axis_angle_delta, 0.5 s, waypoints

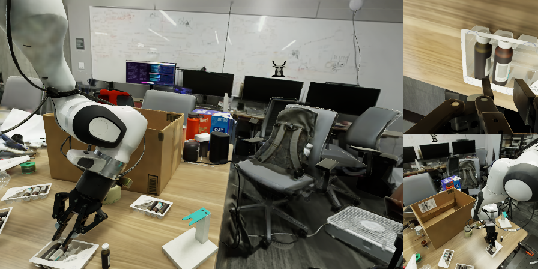R 350 67 56, -48 29 -83, 2 -94 -34, 22. Camera 27 -302 449, 95 17 -27, 20 -97 9

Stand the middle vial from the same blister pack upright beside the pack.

position: -0.4 0.3 -3.8; rotation: 0.11 -0.19 0.98 2.0; gripper: 2.3
